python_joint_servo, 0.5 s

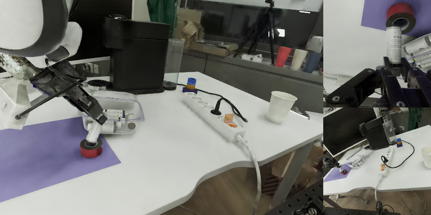R joints 42 27 -8 -123 -41 128 139, 472 176 104, 15 -60 -79, 96 29 -4, 22. Camera 54 282 335, 76 -50 -42, -50 -86 12
arm.servo_j([0.734, 0.470, -0.138, -2.153, -0.712, 2.230, 2.426])
arm.gripper.move(0.022)

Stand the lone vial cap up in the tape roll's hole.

arm.servo_j([0.762, 0.493, -0.158, -2.119, -0.747, 2.202, 2.467])
arm.gripper.move(0.000)
